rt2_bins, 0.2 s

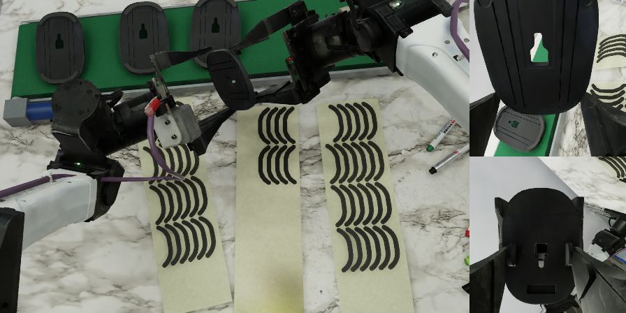R 391 58 203, 3 83 -55, -72 -36 -59, 64. L 397 107 170, 44 -90 -1, -72 -35 -60, 86. Camera 4 0 852, 38 10 -92, 4 -99 -9

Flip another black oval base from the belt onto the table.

0 128 128 128 128 128 128 107 128 128 128 128 128 128 0
